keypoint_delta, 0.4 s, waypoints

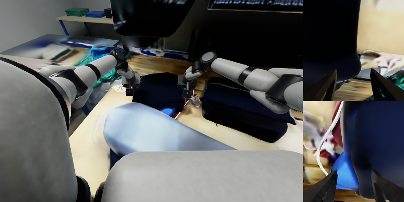R 202 479 549, 6 95 30, -99 1 16, 49. L -121 479 566, -1 95 31, -100 -1 -1, 49. Base. Camera 571, 0 73 68, 100 1 0

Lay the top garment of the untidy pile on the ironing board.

R498508500502500499493499500 L501508500497500500506499500 B500500500
